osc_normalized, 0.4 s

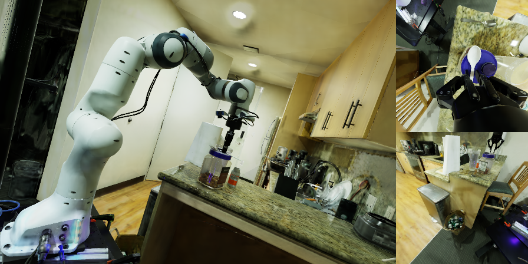R 606 -13 190, -1 0 -100, 74 67 -1, 26. Camera -218 -674 328, 68 73 -9, 71 -63 30

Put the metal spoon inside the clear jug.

[-0.065, 0.325, 0.083, -0.045, 0.120, 0.430, 0.39]
